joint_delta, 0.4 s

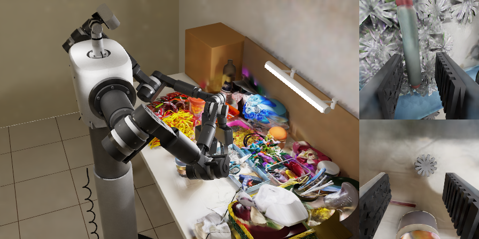R joints -52 93 42 -77 26 104 44, 443 -62 63, 0 0 -100, 10 -100 0, 43. L joints -128 -110 146 -48 -34 72 -51, 560 -43 37, -2 -32 -95, -2 -95 32, 27. Camera -253 -1453 1342, 31 77 -56, 93 -37 0

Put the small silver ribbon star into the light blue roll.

R496493503502503491494500 L497504504479499518482499
